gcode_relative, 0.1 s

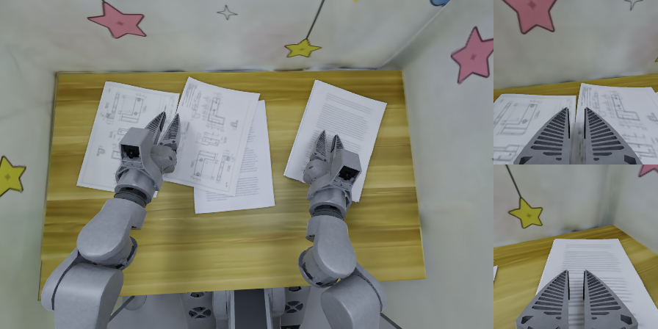R 543 -221 45, 77 -31 -56, -37 -93 1, 27. L 605 195 50, 83 -14 -55, -16 -99 0, 27. Base. Camera 394 31 637, 14 -5 -99, -4 -100 5

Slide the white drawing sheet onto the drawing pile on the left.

T1 G91 G1 X0.0 Y0.0 Z0.0 A0.0 B0.0 C0.0 S28.0
T2 G91 G1 X1.1 Y-0.3 Z-5.6 A0.1 B-0.1 C-0.1 S28.0
